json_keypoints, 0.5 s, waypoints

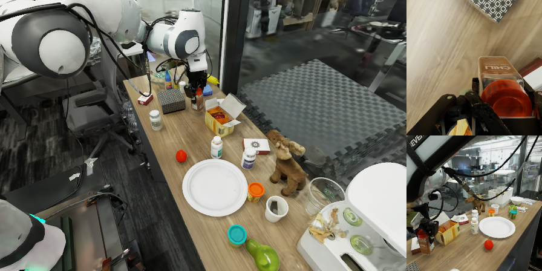R 657 322 97, 2 -2 -100, 86 51 1, 44. Camera 342 -364 644, 31 62 -72, 89 -45 0
{"arm": {"points": [654.6, 325.0, 217.0, 629.7, 305.6, 96.9, 684.9, 338.6, 97.3]}}

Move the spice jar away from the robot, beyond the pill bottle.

{"arm": {"points": [661.5, 327.2, 190.8, 650.3, 320.8, 70.9, 671.5, 333.0, 70.7]}}
